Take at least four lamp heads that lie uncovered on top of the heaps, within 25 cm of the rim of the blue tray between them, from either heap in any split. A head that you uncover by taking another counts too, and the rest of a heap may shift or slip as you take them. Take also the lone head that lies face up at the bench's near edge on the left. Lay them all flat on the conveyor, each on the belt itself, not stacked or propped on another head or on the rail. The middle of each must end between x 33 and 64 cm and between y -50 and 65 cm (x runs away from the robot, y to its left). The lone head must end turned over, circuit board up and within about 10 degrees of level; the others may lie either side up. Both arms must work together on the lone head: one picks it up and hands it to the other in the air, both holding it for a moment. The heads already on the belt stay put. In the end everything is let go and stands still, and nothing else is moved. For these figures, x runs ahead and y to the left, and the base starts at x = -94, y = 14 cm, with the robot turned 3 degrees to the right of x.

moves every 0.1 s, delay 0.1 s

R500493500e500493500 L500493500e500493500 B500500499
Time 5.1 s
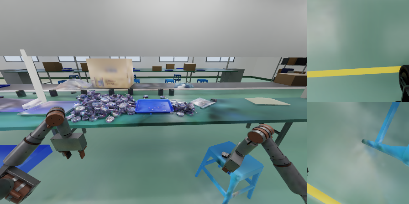C522 R612650361498597525575485564072e655628300 L389633361503600501600497501071e351611317 E500523

R502484501e501485501 L498486500e499486499
R502481503e500480498 L498483500e500482498
R503480503e498478494 L498483500e501481495
R502480501e498477493 L499482500e502479495
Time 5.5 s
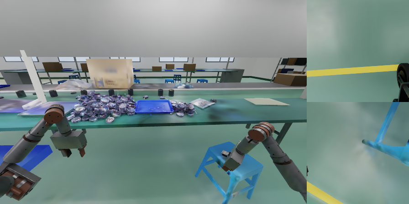C523 R615645356498597525576485563072e657624296 L392627360504600501600496498071e352607318 E500523

R502481500e499478494 L498482500e501480496
R502480501e499479497 L498482500e500481497
R502481502e498479495 L498483500e501481496
R502480501e499478494 L498482500e501480495
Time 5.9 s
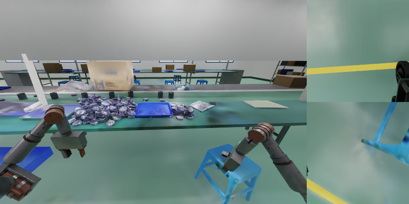C523 R612647358498597525576485564072e655626298 L390629360504600501600496499071e351609318 E500523

R502480501e499479496 L499482500e501481497
R503481502e498479494 L498483500e501481495
R502480501e499477493 L498482499e501480495
R502480501e499478495 L498482500e501480496
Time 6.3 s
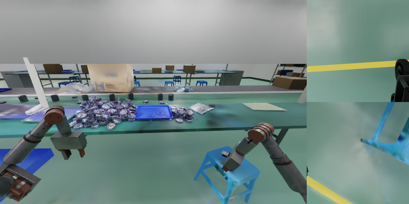C523 R608653360498597525575485564072e651632301 L385635359504600501600496500071e346615317 E500523

R502481502e498478494 L498483501e501481495
R502480501e498477493 L499482500e501480494
R502480501e499478495 L499483499e501480495
R502480501e499479497 L498482499e500481496
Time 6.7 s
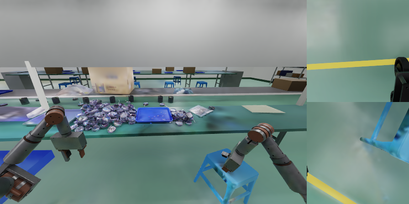C522 R610648360498597525575485564072e652627300 L387631361503600500600497500071e348610319 E500523

R503481502e499479495 L498483500e501481495
R502480501e499478494 L498482500e501480495
R502480500e499479496 L498482500e501481496
R502481502e498479494 L498483500e501481495
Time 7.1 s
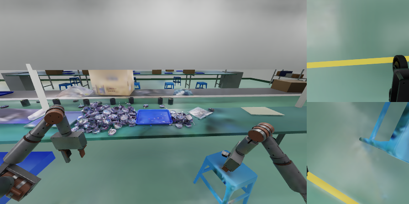C522 R611647359498597525576485564072e653626299 L388629361504600500600496499071e349608319 E500523

R502480501e498477494 L498482500e501480495
R502480501e499478496 L498482500e501480496
R502480501e500479497 L499482499e500481497
R503481502e499479495 L498483500e501481496
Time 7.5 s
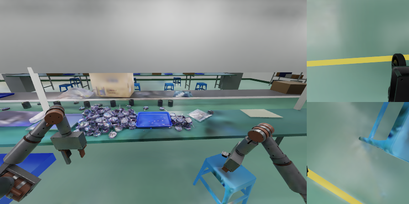C522 R611649361498597525576485564072e653628300 L388631362504600500600496499071e349611320 E500523

R503480501e499478495 L498483500e501480495
R502480501e499479497 L498483500e500481497
R502481502e499479495 L499483500e501481496
R502480501e499477494 L498482499e501480495
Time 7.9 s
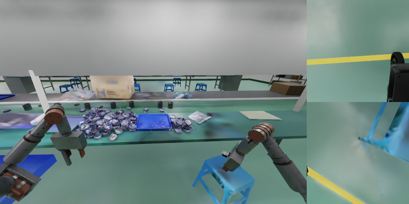C522 R610648359498597525575485564072e654628299 L388631358503600500600497500071e349611316 E500523

R502480501e499478496 L498482500e501481496
R502481502e498479494 L499483501e502481495
R502480501e498477494 L499482500e501480495
R502480501e499478495 L498482499e500480496
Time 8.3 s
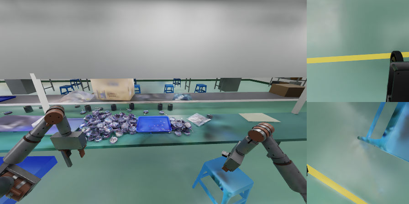C522 R613650355498597525575485564072e656629295 L390632356503600500600497500071e351612313 E500523

R502480501e500479497 L498482499e500481497
R502481502e499479495 L499483500e501482496
R502480501e499478495 L498482500e501480496
R502480501e499479496 L498482500e500481497
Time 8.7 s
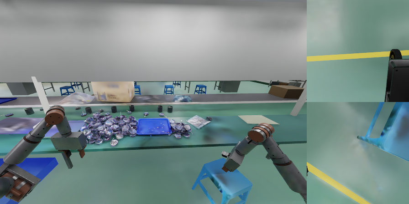C522 R614650357498597525576485564072e656629297 L391633358503600500600497499071e352612316 E500523

R503481502e498479495 L498483500e501481495
R502480501e499478494 L498482499e501480495
R502481501e499479496 L498483500e501481496
R502481502e498479494 L499483501e502481495
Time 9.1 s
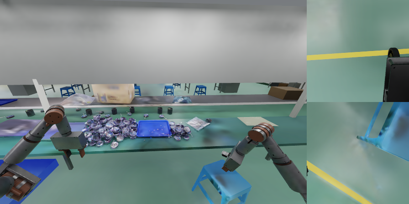C522 R609648360498597525575485564072e652627300 L387630361504600501600496500071e348610318 E500523

R502480501e498477494 L499482500e501480495
R502480501e499478495 L498482499e500480496
R503480501e500479497 L498482499e500481497
R503481502e499479495 L499483501e502482496
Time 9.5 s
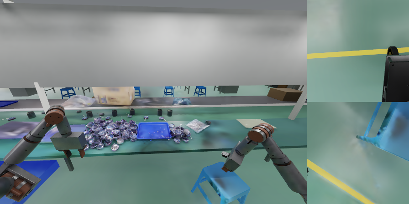C523 R612650358498597525576485564072e654628298 L389632360503600500600497499071e350611318 E500523

R502480501e499478495 L498482500e501480496
R502480500e499479497 L498483499e500481496
R502481502e499479495 L498483500e501481495
R502480501e498477495 L498482500e501479496
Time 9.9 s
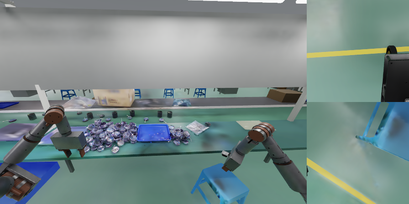C522 R611647360498597525575485564072e654626300 L388629361503600500600497500071e349609319 E500523

R502480501e499479496 L498482500e501480497
R502480501e500479498 L498482500e500481498
R502481502e499479496 L499483501e501481497
R502480501e499478496 L499482499e501480496
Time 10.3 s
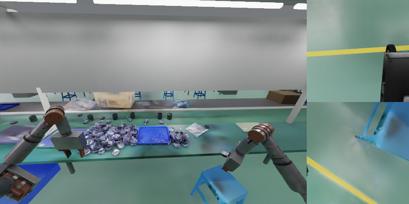C522 R606645360498597525575485564072e648625300 L383628360503600501600497500071e344608318 E500523

R502483501e500482497 L498485499e500484497
R502491502e499489496 L498493500e501492496
R502494501e499494496 L498498500e500496496
R502498501e499497497 Le500499497
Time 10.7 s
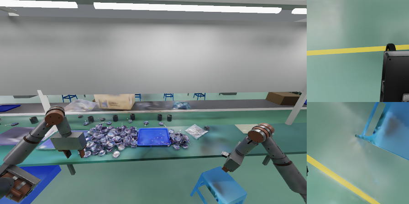C522 R610646361498597525575485564072e653625301 L387628361503600500600497500071e349608319 E500523

R502498502e500497497 Le500499497
R503498501e500497497 Le500499497
R503498501
R501499501
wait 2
E442645
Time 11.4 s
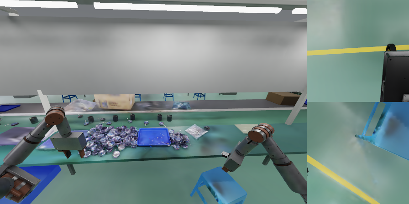C522 R610646361498597525575485564072e653625301 L387628361503600501600497500071e349608319 E499526

E442645
E476603
E499533
hold
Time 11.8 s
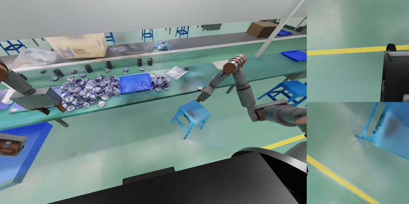C551 R583640376493597524560485578072e637618326 L364622331503600501598497521071e336602281 E489551

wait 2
B505498501
B510497503
B514495505
B517494506
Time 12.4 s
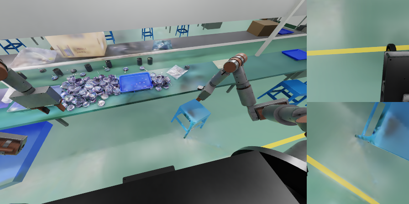C551 R585639380493597524561485578072e639618329 L366621336503600501598497520071e337601286 E489552

B518493506
B518493506
B518493507
B518493507
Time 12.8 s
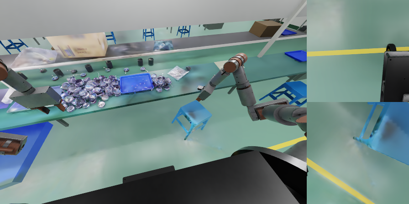C552 R583640373493597524560485578072e637619323 L364623327503600501598497521071e336602277 E489552

B518493507
B518493507
B519493507
B519493506
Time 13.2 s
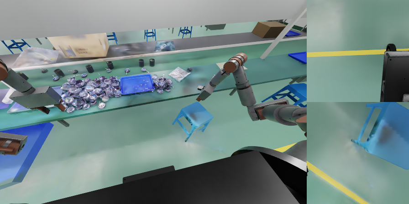C551 R583639377493597524561485578072e637618326 L365621332503600501598497520071e336601282 E489552

B519493506
B518493507
B518493507
B518493507
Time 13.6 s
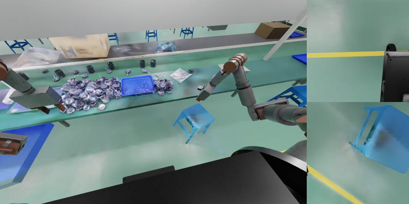C552 R582641375493597524560485578072e637620325 L364624329503600501598497521071e335603279 E489552

B518493507
B518493507
B518493507
B518493507
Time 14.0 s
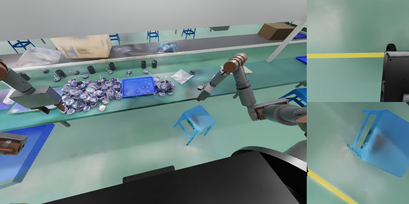C551 R585640376493597524561485578072e639619325 L366623330503600501598497520071e338602281 E489552

B518493507
B518493507
B518493507
B518493507
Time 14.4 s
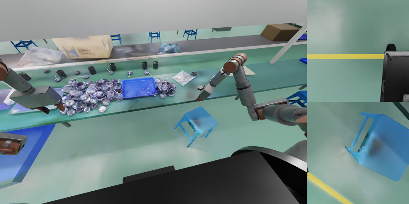C551 R584638376493597524561485578072e638617326 L365620333503600501598497520071e336600283 E489552

B519493507
B519493507
B519493506
B518493506
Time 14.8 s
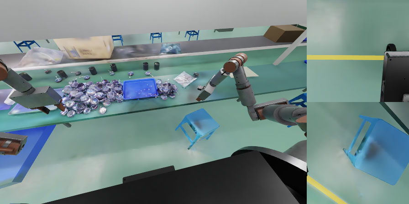C552 R587641373494597524562485577072e641620322 L368623331503600501598497519071e338603282 E489552

B518493507
B518493507
B518493507
B518493507
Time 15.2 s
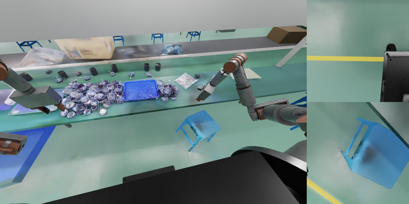C552 R587636375493597524562485577072e641615324 L368618333503600501598497519071e338598283 E489552

B518493507
B518493507
B518493507
B518493507
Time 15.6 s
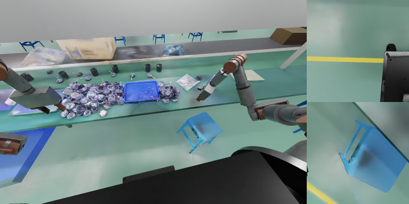C551 R583637376493597524561485578072e637616326 L365619331503600501598497520071e336599281 E489552

B518493507
B518493507
B518493507
B518493507
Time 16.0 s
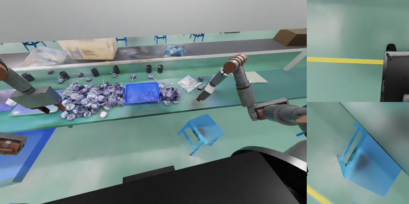C551 R582638377493597524561485578072e636617327 L364621333503600501598497520071e335600283 E489552

B518493506
B518493507
B519493507
B519493506
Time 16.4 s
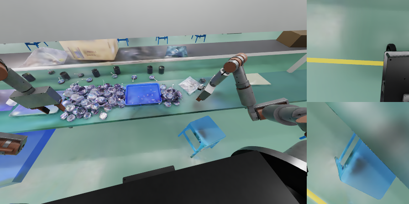C551 R585640374493597524561485578072e638619323 L366622330503600501598497520071e336602280 E489552

B519493507
B518493507
B518493507
B518493507
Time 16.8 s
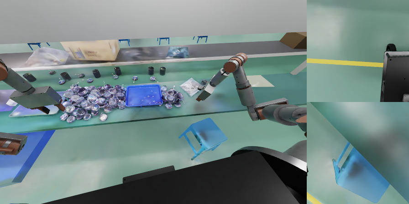C552 R586643371493597524560485578072e640622321 L367625325503600501598497521071e339605275 E489552

B518493507
B518493507
B518493507
B518493507
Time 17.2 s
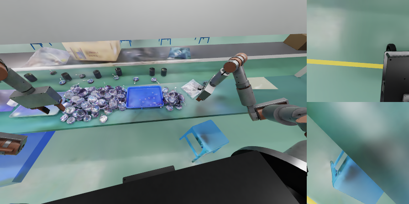C551 R583637375493597524561485578072e637616324 L364620331503600501598497520071e335600281 E489552

B518493506
B518493506
B518493507
B518493507
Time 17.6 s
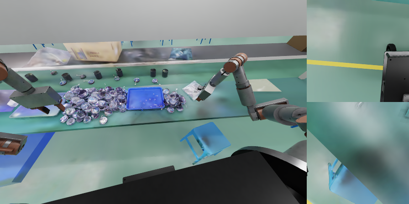C552 R588638370494597524562485577072e641617319 L368620328503600501598497519071e339600279 E489552

B518493507
B518493507
B518493507
B518493507
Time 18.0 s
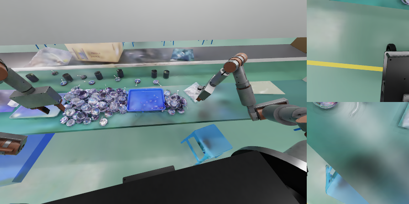C551 R584638374493597524561485577072e638617324 L365621331503600501598497519071e336601282 E489552

B518493507
B518493507
B518493506
B518493506
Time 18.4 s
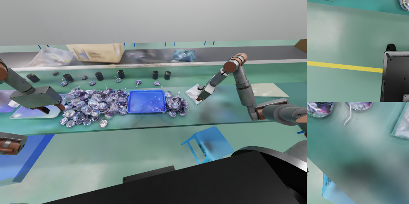C551 R584639378493597524561485578072e638618327 L365622335503600501598497520071e336601285 E489552

B518493507
B518493507
B518493507
B518493507
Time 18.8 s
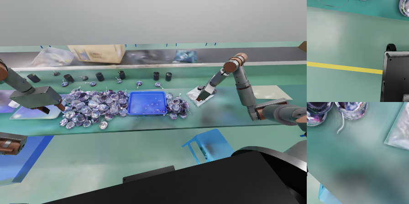C551 R585636376493597524561485578072e639615326 L367618330503600501598497521071e338598281 E489552

B518493507
B518493507
B518493507
B518493507
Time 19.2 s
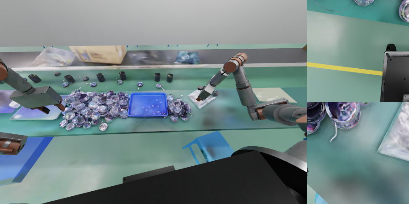C552 R584638374493597524561485578072e638617323 L365621331503600501598497520071e336600281 E489552

B518493507
B518493507
B518493506
B518493506
